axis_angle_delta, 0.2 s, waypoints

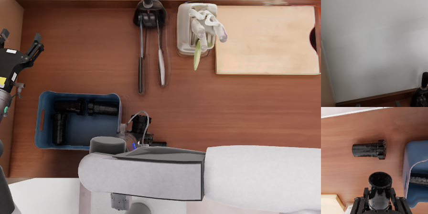R 355 -54 150, 25 -13 -96, 16 98 -9, 42. L 571 207 288, 96 -16 -23, -17 -99 0, 70. Camera 320 -111 849, 16 0 -99, 0 -100 0

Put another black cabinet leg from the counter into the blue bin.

right position: 0.8 5.1 0.8; rotation: -0.62 -0.28 0.73 2.7; gripper: 0.0
